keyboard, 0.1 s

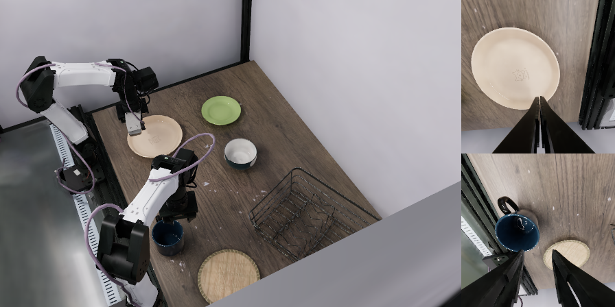R -145 1089 604, 0 100 -2, 98 1 21, 39. L -328 1131 1000, 1 100 0, -95 1 -30, 0. Camera 1232, 0 79 61, 100 0 0

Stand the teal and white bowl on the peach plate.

L> d2 r11 w1
